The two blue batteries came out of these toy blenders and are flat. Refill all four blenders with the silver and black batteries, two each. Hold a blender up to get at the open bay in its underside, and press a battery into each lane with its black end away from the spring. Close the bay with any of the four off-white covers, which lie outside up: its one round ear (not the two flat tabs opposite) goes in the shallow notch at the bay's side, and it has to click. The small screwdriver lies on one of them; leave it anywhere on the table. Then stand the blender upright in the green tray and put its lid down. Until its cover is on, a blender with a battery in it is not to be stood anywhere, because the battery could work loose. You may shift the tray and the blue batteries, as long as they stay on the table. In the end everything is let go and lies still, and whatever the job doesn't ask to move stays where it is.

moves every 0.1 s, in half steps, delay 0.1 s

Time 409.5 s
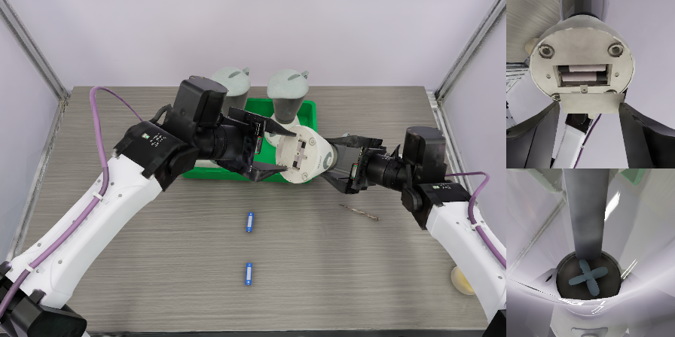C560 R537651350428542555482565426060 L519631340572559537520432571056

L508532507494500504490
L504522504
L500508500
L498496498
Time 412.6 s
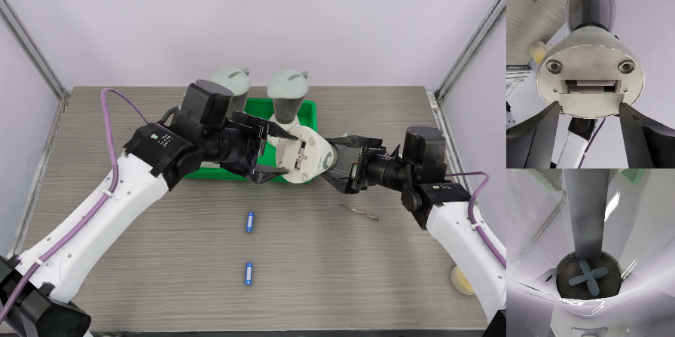C560 R537651350428542555482565426060 L520634341571561535521434572056

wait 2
L504504500498504498490
L504504502498506498490
L506506502
L506508504
L508516505
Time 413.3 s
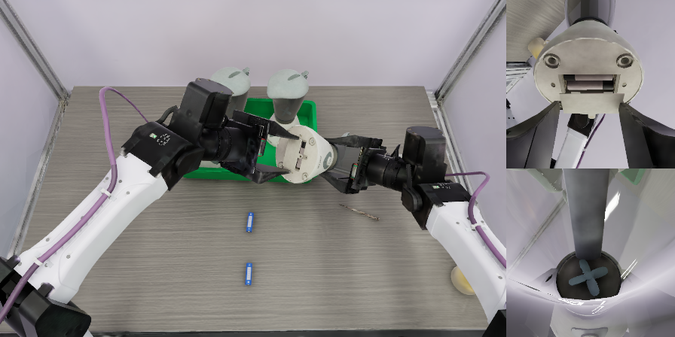C560 R537651350428542555482565426060 L520633340573560534521434572056

L508520507
L510520507
L509522509
L509522509
L509524511
L511526511
L513528513
L515530513
L519530513
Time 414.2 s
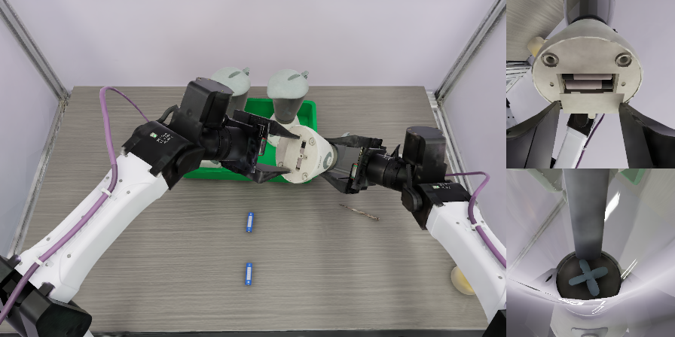C560 R537651350428542555482565426060 L520633341573560534521434572056

L521528514
L523528514
L523526514
L523524516
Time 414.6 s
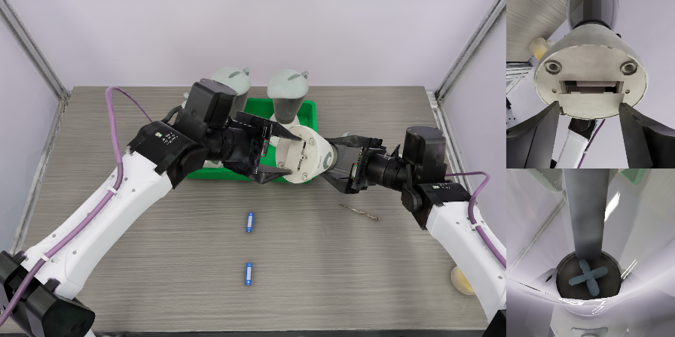C560 R537651350428542555482565426060 L521635341573560533522434572056

L519522513
L519522513
L519520511
L519520511
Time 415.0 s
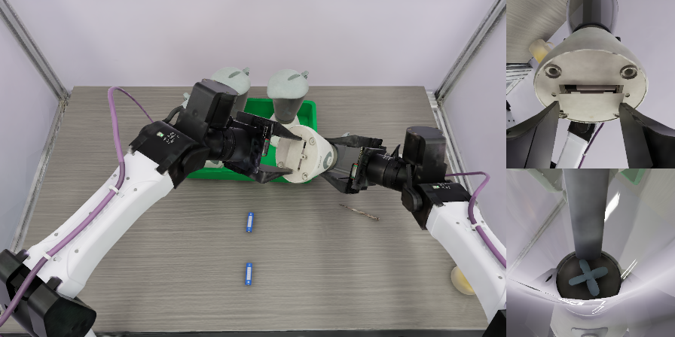C560 R537651350428542555482565426060 L521635341572561533521435573056

L519520511
L519518509
L514510505
R498498496 L508506501
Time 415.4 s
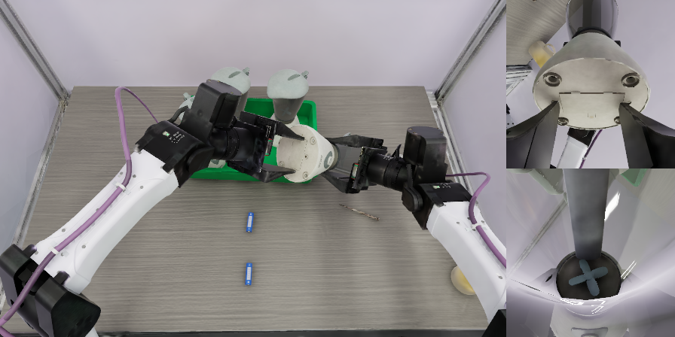C560 R538651350429543556481565426060 L523637343572561533521435572056

R496498496 L506504498
R496498496 L506504498
R496498496 L504502498
R496498496 L500498496
R496498496 L500498496502500498514
R496498496 L500500496502500498509
